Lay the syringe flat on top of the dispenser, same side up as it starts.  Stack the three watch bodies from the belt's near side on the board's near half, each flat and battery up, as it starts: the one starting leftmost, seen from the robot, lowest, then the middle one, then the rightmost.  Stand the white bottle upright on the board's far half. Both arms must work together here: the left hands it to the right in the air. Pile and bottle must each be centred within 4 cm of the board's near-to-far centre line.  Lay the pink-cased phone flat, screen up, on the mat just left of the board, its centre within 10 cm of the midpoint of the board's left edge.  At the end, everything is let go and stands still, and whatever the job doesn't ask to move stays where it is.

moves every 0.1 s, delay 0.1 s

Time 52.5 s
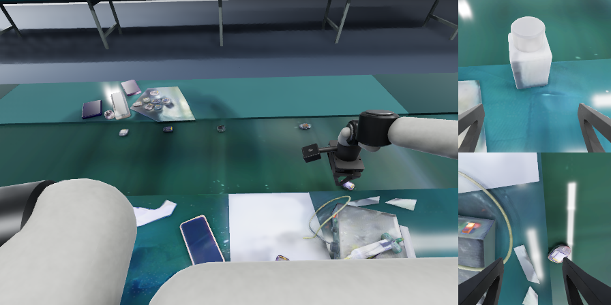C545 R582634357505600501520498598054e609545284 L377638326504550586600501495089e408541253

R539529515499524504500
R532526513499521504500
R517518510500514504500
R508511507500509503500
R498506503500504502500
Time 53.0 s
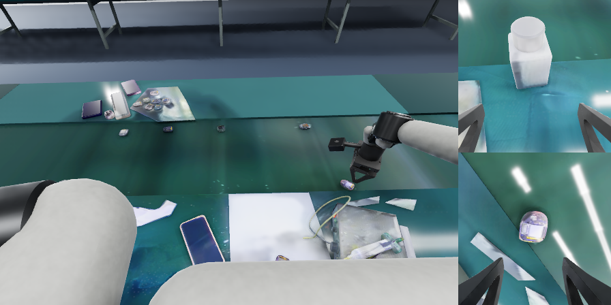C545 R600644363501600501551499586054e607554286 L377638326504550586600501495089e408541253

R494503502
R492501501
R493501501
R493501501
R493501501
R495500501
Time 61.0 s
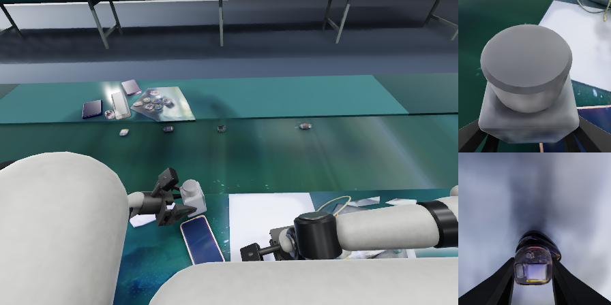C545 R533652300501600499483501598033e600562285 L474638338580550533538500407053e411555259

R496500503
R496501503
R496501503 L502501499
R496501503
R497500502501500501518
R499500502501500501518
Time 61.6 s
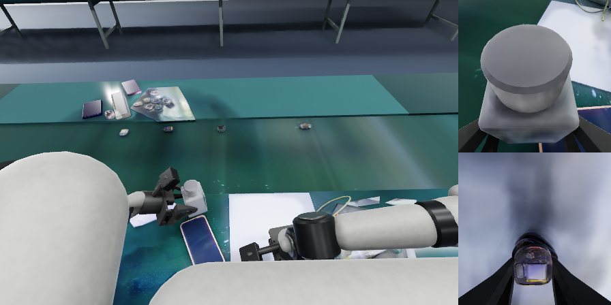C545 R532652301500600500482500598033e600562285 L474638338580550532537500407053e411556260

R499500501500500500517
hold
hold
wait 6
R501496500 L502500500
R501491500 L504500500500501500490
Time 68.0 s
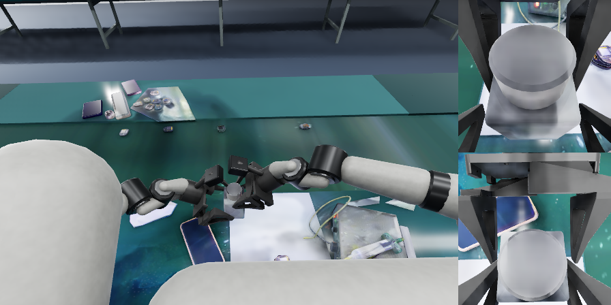C545 R502629334429571501501499600052e603565283 L501637335586550501501500400089e418567267

hold
hold
R507501500 L495500499
R515502500 L490498500
R533505500 L477496499
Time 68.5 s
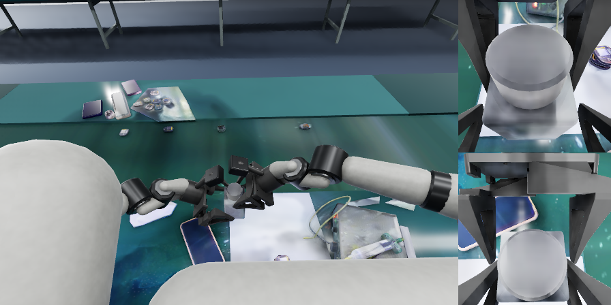C545 R504630335429571501501499600052e605564282 L501637334587550500500500400089e418566267

R547507499 L466494500
R557512498 L453494501
R558515497 L448492500
R546519498 L450493500
R535523498 L458495499
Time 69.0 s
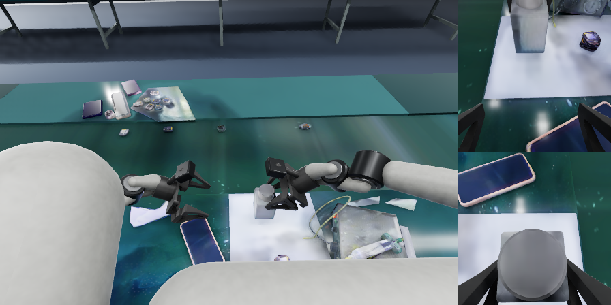C545 R529635336429571502501498600052e612558275 L480632335586551500500500400089e414559264

R515520496 L473496498
R505517497 L482498498
R500510499 L491499499
R498504500 L495501499
R498501501
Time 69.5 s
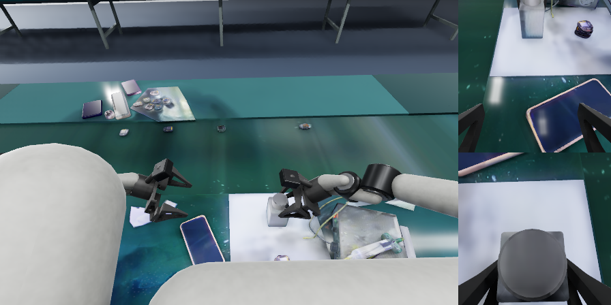C545 R533642335429571501502500600052e613559273 L472631334586551500500500400089e412555263

R498501500
R498501500
hold
R498500500500499501533
R499500500500499501533
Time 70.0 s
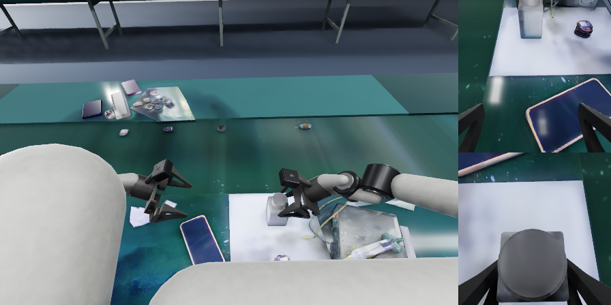C545 R533642335429571502501499600055e613559273 L472631334586551500500500400089e412555263

R499500500500499500530
R500502499499499500510
R500502499
hold
hold
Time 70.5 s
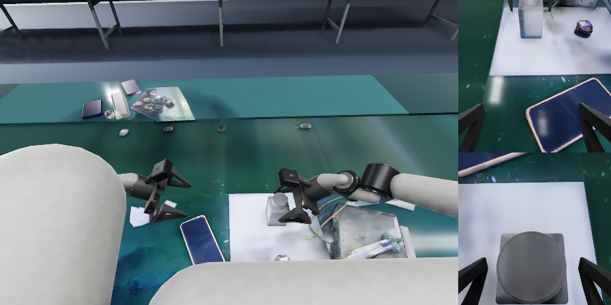C545 R533642335429570500500500600084e613559273 L472631334586551500500500400089e412555263

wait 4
R502497500
R505494500
R512485500
R518479500
R524470502
R527466501
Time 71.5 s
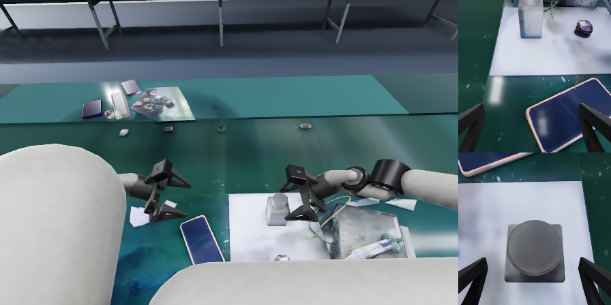C545 R538635335428570500500500600084e616553271 L472631334586551500500500400089e412555263

R526469501
R523473501
R515481499
R510487499
R504493499
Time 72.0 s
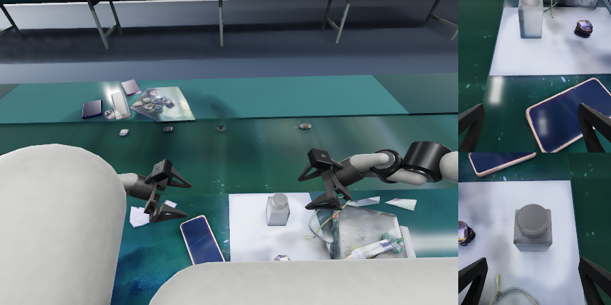C545 R547625335429571500500500600084e619543268 L472631334586551500500500400089e412555263

R500496500
R499497500
R499497500
R499497500
R499497500
R500498500
hold
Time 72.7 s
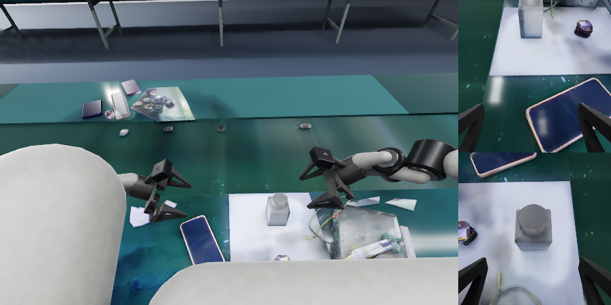C545 R547624335429570500500500600084e619542268 L472631334586551500500500400089e412555263

hold
hold
hold
hold
hold
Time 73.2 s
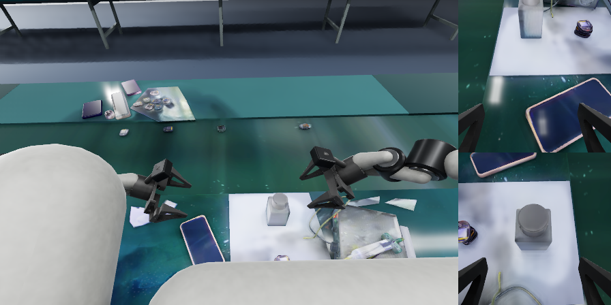C545 R548624335429570500500500600084e619541268 L472631334586551500500500400089e412555263

hold
hold
hold
hold
hold
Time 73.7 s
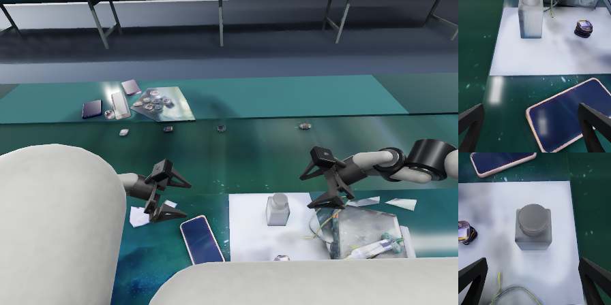C545 R548624335429570500500500600084e619541268 L472631334586551500500500400089e412555263

hold
hold
hold
hold
hold
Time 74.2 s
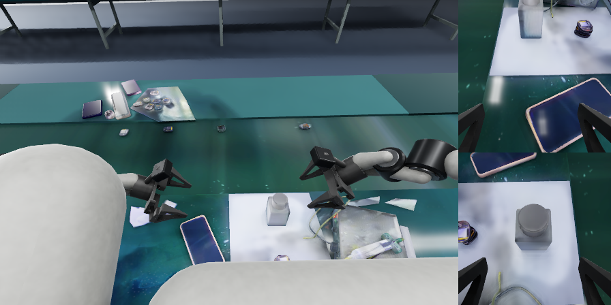C545 R548624335429570500500500600084e619541268 L472631334586551500500500400089e412555263

done
